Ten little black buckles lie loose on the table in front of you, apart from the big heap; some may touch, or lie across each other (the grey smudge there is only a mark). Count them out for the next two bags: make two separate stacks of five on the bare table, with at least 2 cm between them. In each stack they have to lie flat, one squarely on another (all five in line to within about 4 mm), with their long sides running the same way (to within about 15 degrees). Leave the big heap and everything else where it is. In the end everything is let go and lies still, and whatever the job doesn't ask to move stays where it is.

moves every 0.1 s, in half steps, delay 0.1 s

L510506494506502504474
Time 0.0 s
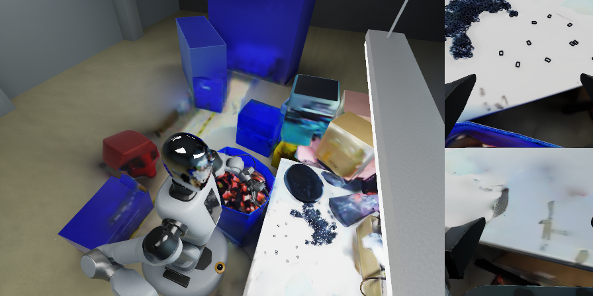C547 R500799265582557489486501401099e364752324 L560802415561559447437495423098e428753476

L518510486511504511474
L543526466520510518460
L561544453529514525471e782394682
L570578449538518532460e888320651
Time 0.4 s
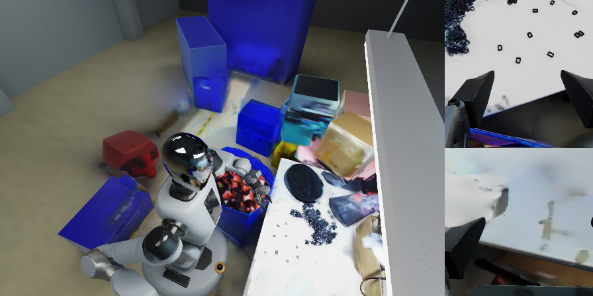C547 R500799265582557489486501401099e364752324 L566806410552570451435496424060e448752488

L574614452548518541466e916336548
L572630476551516538477e859380467
L562602516550508530491e769388451
L577622549564506533500e786358412
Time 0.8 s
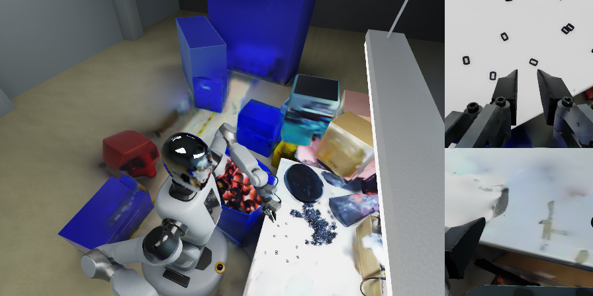C547 R500799265582557489486501401099e364752324 L571817392533581452426491434021e498738501

L585624585568504531500e764344401
L591624613573502527500e746334393
L597606638572498519500e703334410
L603582653567494512500e662340426
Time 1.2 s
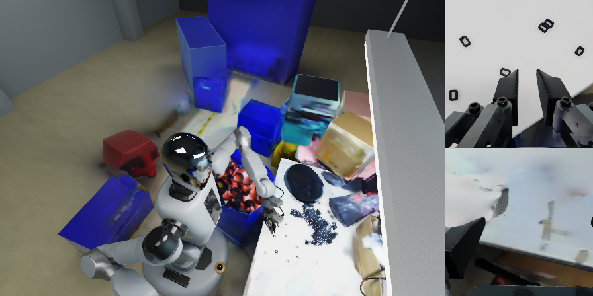C547 R500799265582557489486501401099e364752324 L569825381520586453422485439020e518738495

L605558659560492505500e622352444
L599536650551490499500e583374461
L584518626537490496500e551406476
L555504581522492496500e522444489
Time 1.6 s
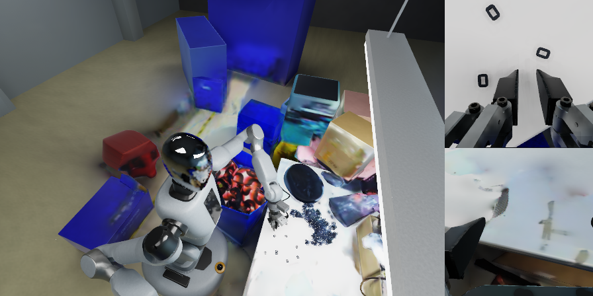C547 R500799265582557489486501401099e364752324 L577835393514595474423494437020e536724487

L521500526506496498500
hold
hold
hold
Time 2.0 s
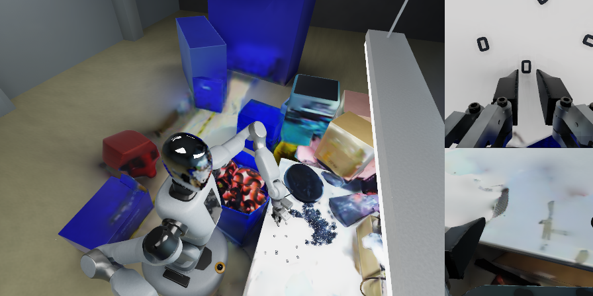C547 R500799265582557489486501401099e364752324 L582835400516597480424499435020e538718486

hold
L501504497
L503510497500502500500
L505512496
L502514499e518486485
L500516500e519480484
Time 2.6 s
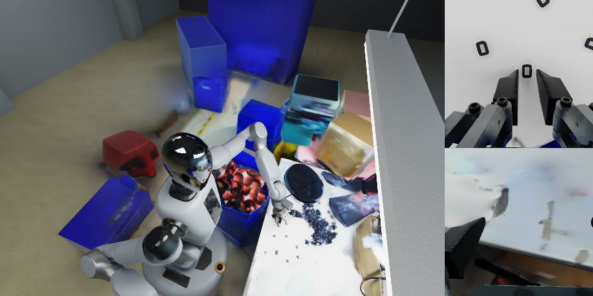C547 R500799265582557489486501401099e364752324 L582837399516597479424499435020e540718484

L503510501
L501508502
L500506500
L500506500e514482486
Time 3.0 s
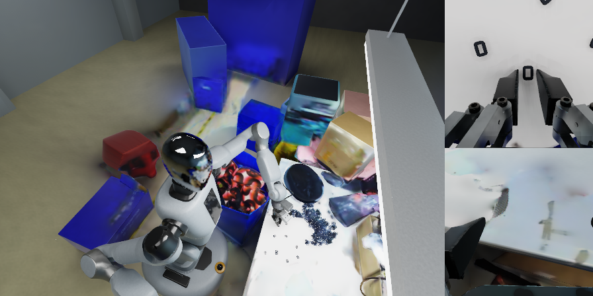C547 R500799265582557489486501401099e364752324 L583839399516597480424499435020e542715482

L498508501e517478483
L503504501
L500504500
L499504498
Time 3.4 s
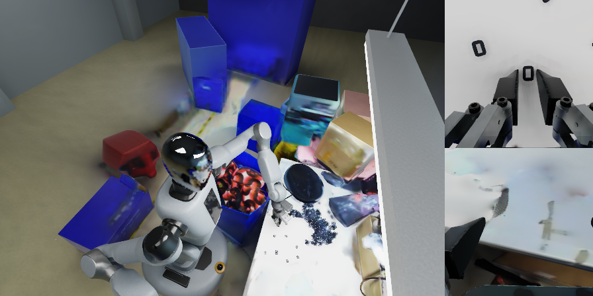C547 R500799265582557489486501401099e364752324 L583840399516597480424499435020e544713480

L498506501e515482483
L498508501e516478481
L500500500
L500500500
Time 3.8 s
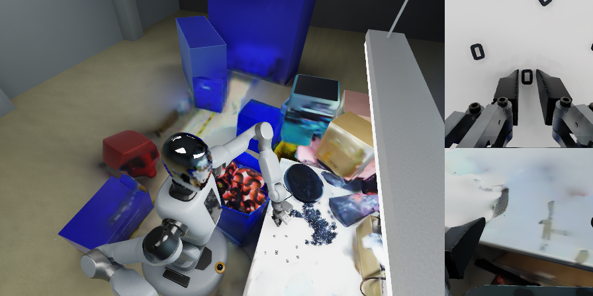C547 R500799265582557489486501401099e364752324 L583840398516596479424499435019e546710478

hold
hold
L498500505
L497500508
L498502505500500500487
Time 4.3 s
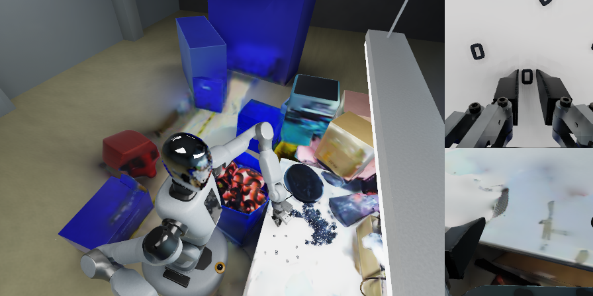C547 R500799265582557489486501401099e364752324 L583840399516597480424499435019e547710478

L496504501500502500487e510482487
L498502501500500500492e513478484
hold
L499494503
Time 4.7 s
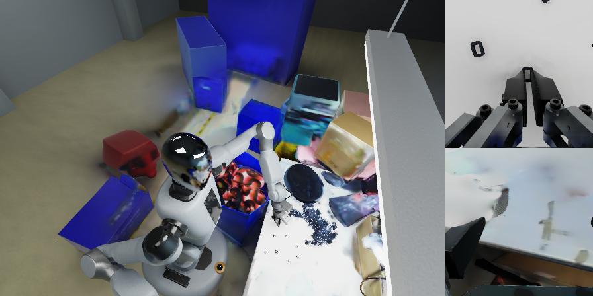C547 R500799265582557489486501401099e364752324 L582841399516597479424499435008e548707476

L498486501
L505472490499490498500e505476491
L511460479499482498500e511470485
L515470462500466500500
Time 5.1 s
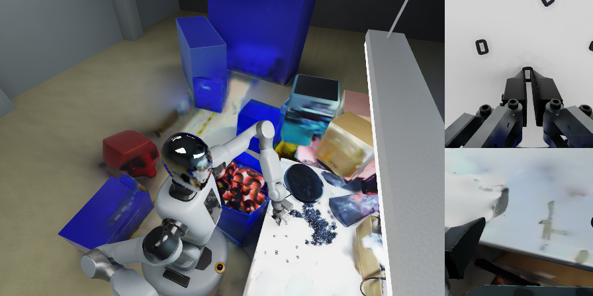C547 R500799265582557489486501401099e364752324 L582838399517597480426499432008e547706476

L519486450500450500500
L521502443499448498500
L522512446500448500500
L517512461500462500500
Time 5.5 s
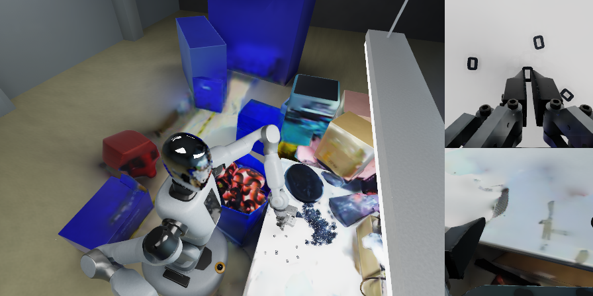C547 R500799265582557489486501401099e364752324 L586835388523597488456499410009e555706467

L517508472501474497500e518524469
L508506493502486499500e506518489
L501502497
L503500503
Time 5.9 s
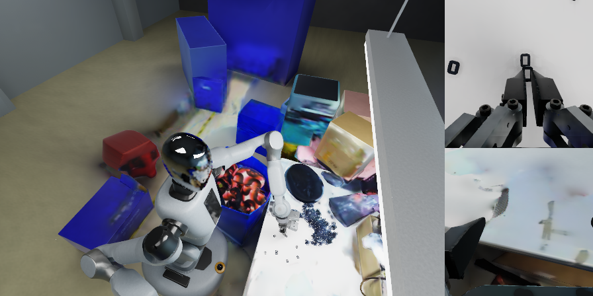C547 R500799265582557489486501401099e364752324 L588836383525597491471499404009e558711460

hold
hold
hold
hold
L509506496500496500500
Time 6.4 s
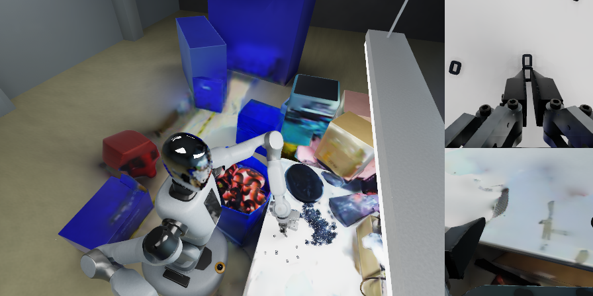C547 R500799265582557489486501401099e364752324 L588836384525597492471499404009e558711460

L517512495500492500500
L514516497500492500500
L510514498
L504510499
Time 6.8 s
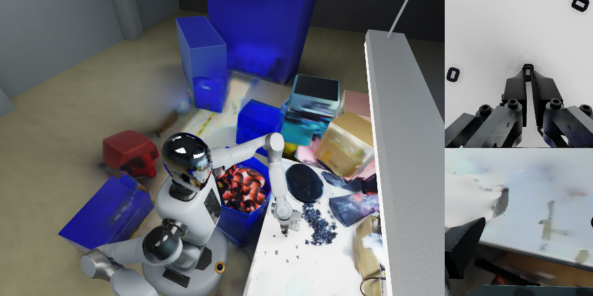C547 R500799265582557489486501401099e364752324 L591839383525597493476499403009e559712458

L501506497
L499502496
hold
hold
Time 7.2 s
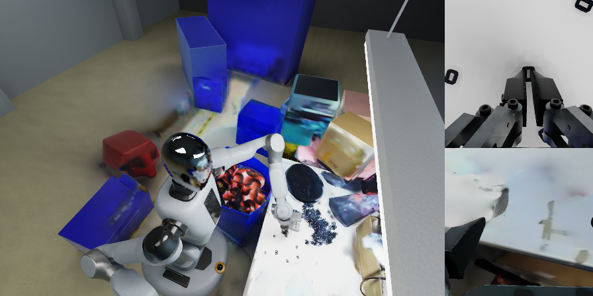C547 R500799265582557489486501401099e364752324 L591839383525597493476499403009e560712457

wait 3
L500500500500500500511
L500500500500500500511
L500500500500500500508
hold
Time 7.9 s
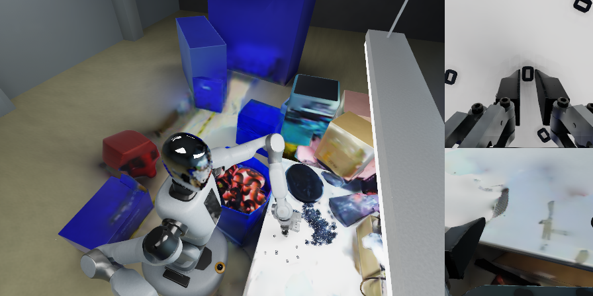C547 R500799265582557489486501401099e364752324 L591839383525597493476499403018e560712457

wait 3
L500492500
L500484500
L503472512500506500500
L506464526500512500500
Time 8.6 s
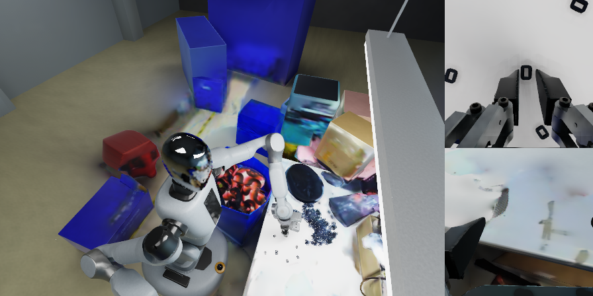C547 R500799265582557489486501401099e364752324 L591838383525597493475499403018e559711459

L508478548500522500500
L508496564500532500500
L508510574503532501500
L509514572502532499500e461500554
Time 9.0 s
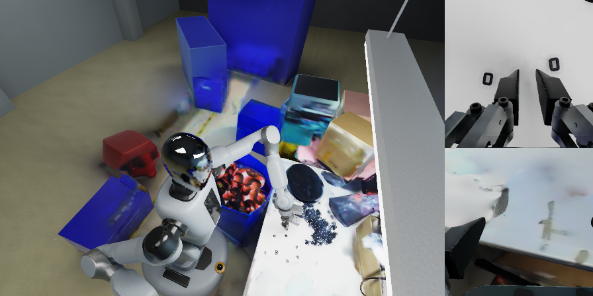C547 R500799265582557489486501401099e364752324 L593834392523597488457499410018e553708468

L511512556500524500500e470500540
L504512543501514502500
L505504519500506500500
L504502511
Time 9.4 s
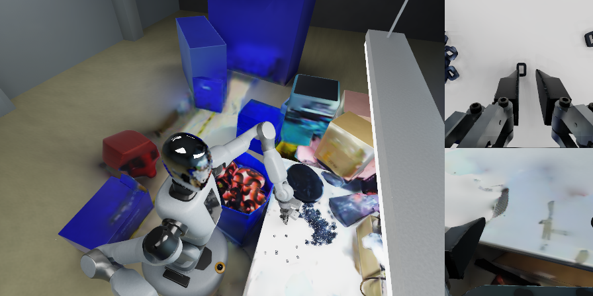C547 R500799265582557489486501401099e364752324 L594837402521597484443499418018e548708475

L501500504
L500500504
L500500504
L500500504
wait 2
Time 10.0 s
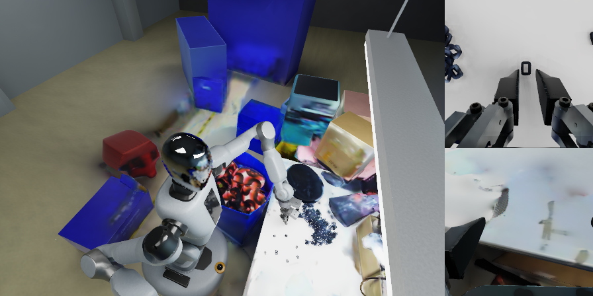C547 R500799265582557489486501401099e364752324 L594837402521597484443499418018e548708476

hold
L502508499
L504516499
L504518499
L502516499e516494481
L502514499e514490480
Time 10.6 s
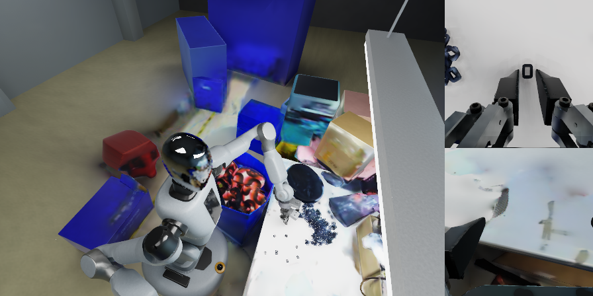C547 R500799265582557489486501401099e364752324 L595839402521597484443499418018e549708474

L502508499
L502504499
L500504500
L498504501502502499488
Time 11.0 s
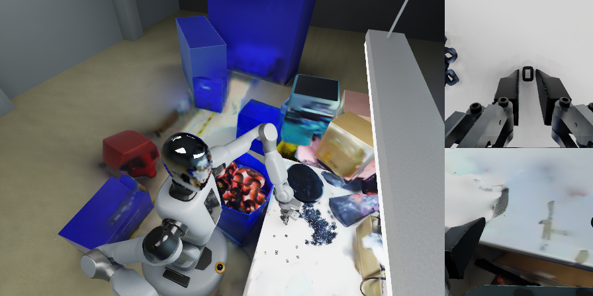C547 R500799265582557489486501401099e364752324 L595840402521596484443499418018e551707472

L498504501502502499488e507492491
L498504501500500500492e505492491
hold
hold
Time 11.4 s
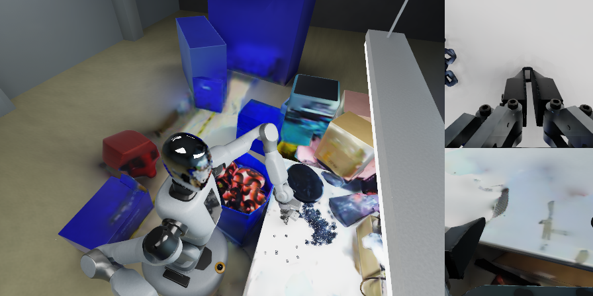C547 R500799265582557489486501401099e364752324 L595841402521596484443499418009e551706471

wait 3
L499494503
L499486503
L496472489500496500500
L492462475500490500500
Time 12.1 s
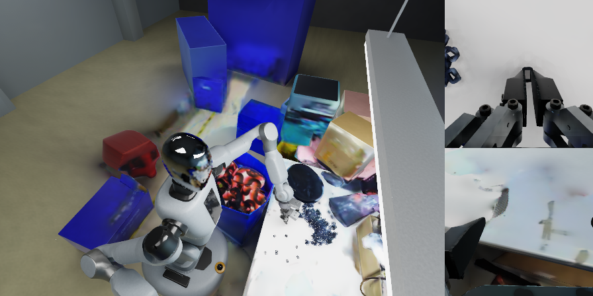C547 R500799265582557489486501401099e364752324 L595839402521597485443499418009e551705471

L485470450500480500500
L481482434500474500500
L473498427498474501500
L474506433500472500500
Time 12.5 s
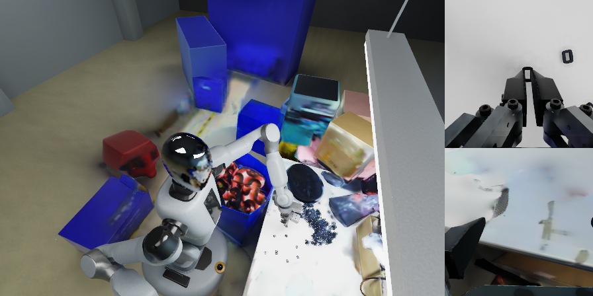C547 R500799265582557489486501401099e364752324 L592834393523597489459499409008e554705467

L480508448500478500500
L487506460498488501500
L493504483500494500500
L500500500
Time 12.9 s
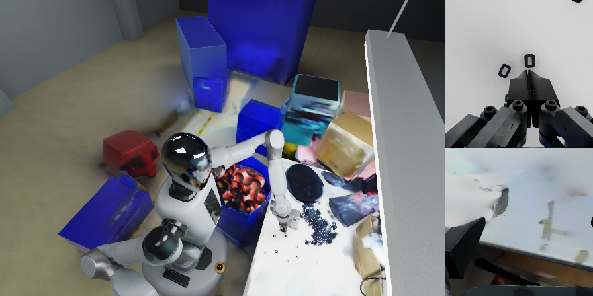C547 R500799265582557489486501401099e364752324 L589836384524597492472499404004e559707459

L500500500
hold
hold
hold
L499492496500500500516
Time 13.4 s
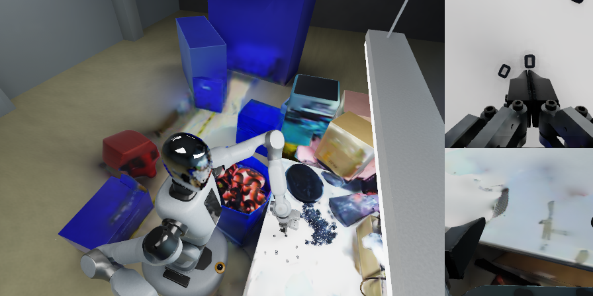C547 R500799265582557489486501401099e364752324 L589836384525597492472499404004e559707459

L499486498500500500516
L503488501498508501511
L505494507498516501500
L505498517500530500500
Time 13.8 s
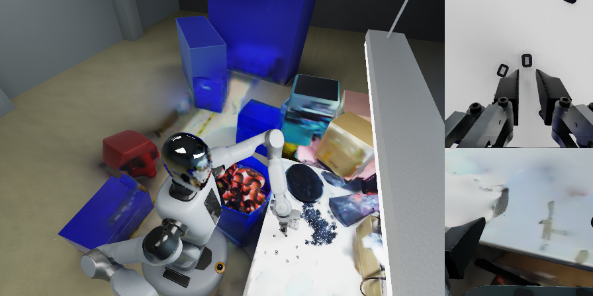C547 R500799265582557489486501401099e364752324 L589834384524597491468499405019e558706460

L504500522500542500500
L504508526500544500500
L505514528500544500500e483500528
L505512524502530499500e489498517
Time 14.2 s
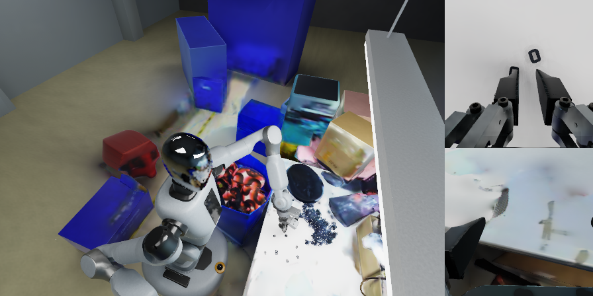C547 R500799265582557489486501401099e364752324 L589835388520597483440499420019e556704465

L505510517502518499500
L502504506500510500500
L504500505
L503498503
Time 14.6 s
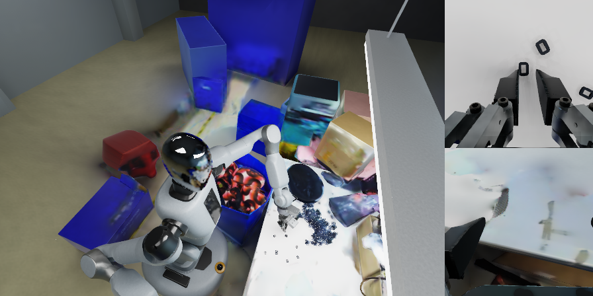C547 R500799265582557489486501401099e364752324 L590837390518597482431499428019e554704467

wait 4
L502508499
L504516499
L501520497
L501518497500498500500
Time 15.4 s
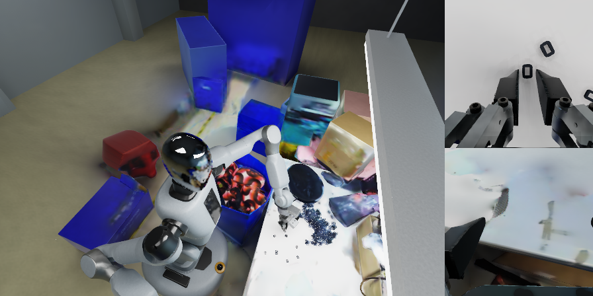C547 R500799265582557489486501401099e364752324 L591838391518597482431499428019e555705466

L501514497e511492479
L499510498e511486479
L500504500
L499504503
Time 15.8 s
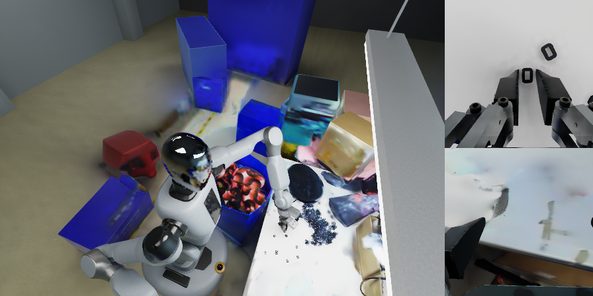C547 R500799265582557489486501401099e364752324 L591840390519597481431499427019e556704463

L498504501500500500488
L498504501500500500488
L496504501501500502492e508488486
L498504501e507486484
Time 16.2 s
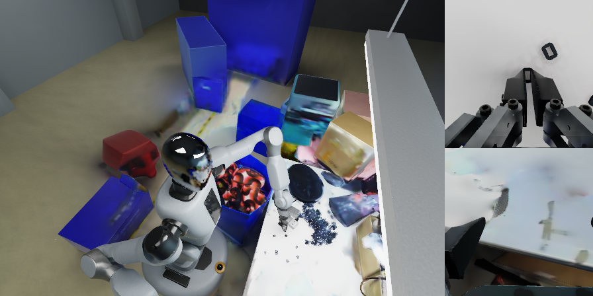C547 R500799265582557489486501401099e364752324 L591841390518597481432499427008e557704463

L498494501
L498486501
L498472494500492500500
L498462490499484498500
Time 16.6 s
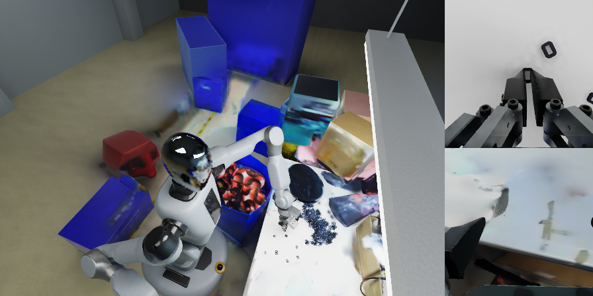C547 R500799265582557489486501401099e364752324 L591840390518597482431499427009e557701461

L495468476499472498500
L493480471497460499500
L489496466498460501500
L486506471500458500500
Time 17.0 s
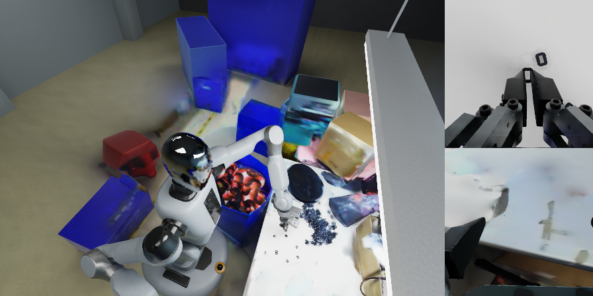C547 R500799265582557489486501401099e364752324 L590834387522597487453500412009e557701461

L492506475500470500500
L493506481498480501500
L501502491499490498500
L500500494
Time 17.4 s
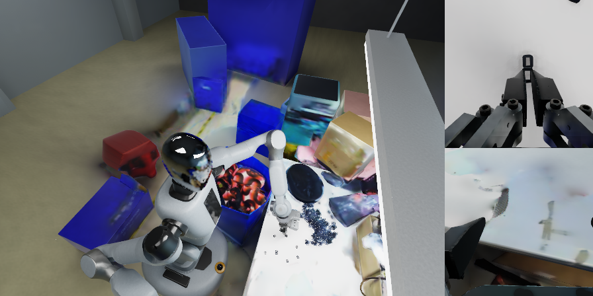C547 R500799265582557489486501401099e364752324 L589836384524597492471499404009e560704456

L500498496e498508505
L499498496e498508507
hold
hold
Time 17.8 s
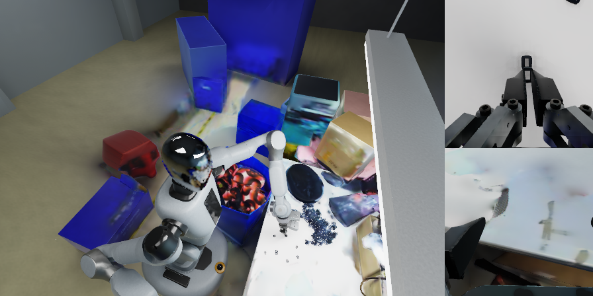C547 R500799265582557489486501401099e364752324 L589836383525597492472500404009e560705456

hold
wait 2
L510506498498496501500
L517512495499492503500
L516516496500494500500
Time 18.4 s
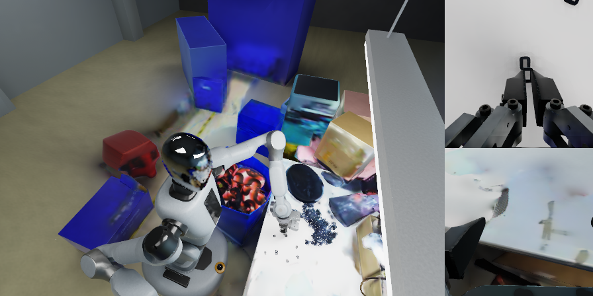C547 R500799265582557489486501401099e364752324 L589836383525597492472499404009e560705456

L511514496
L504510499
L504506499
hold
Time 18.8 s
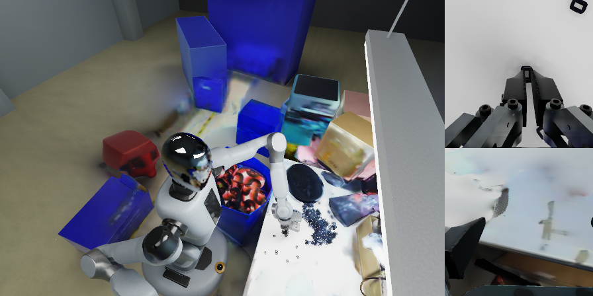C547 R500799265582557489486501401099e364752324 L591838382525597493475499403009e561707454

hold
hold
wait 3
L500500500500498500511
L500500500500498500511
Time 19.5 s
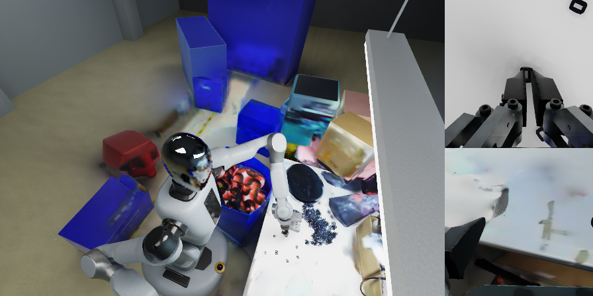C547 R500799265582557489486501401099e364752324 L591839382525597492475499403010e561707454

L498500501501500502508
hold
hold
hold
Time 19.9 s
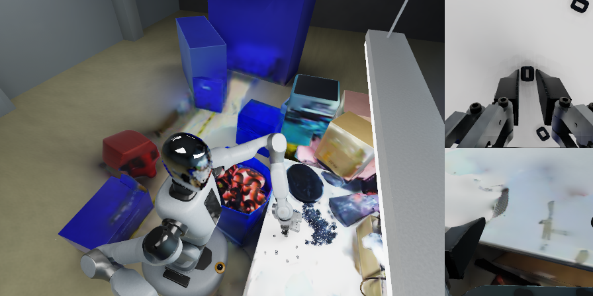C547 R500799265582557489486501401099e364752324 L591839382524597493475499403019e561707454

hold
L500490500
L502482499
L491474499499490498500
L479472502500480500500
L452486497498464501500
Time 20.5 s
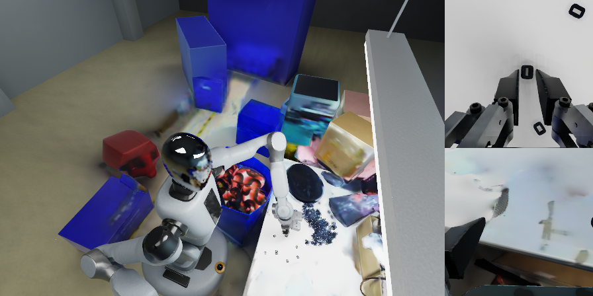C547 R500799265582557489486501401099e364752324 L590835383525597495481499402019e561707455

L441496497500448500500e498546507
L424512498501446504500e500568504
L425518495499446503500
L445516496498462501500
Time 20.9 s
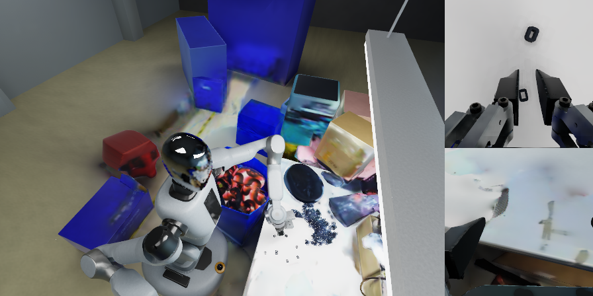C547 R500799265582557489486501401099e364752324 L581834382526596503513500401019e561713455

L460512496498476501500e493550505
L481506501501486502500e492540512
L489506500
hold
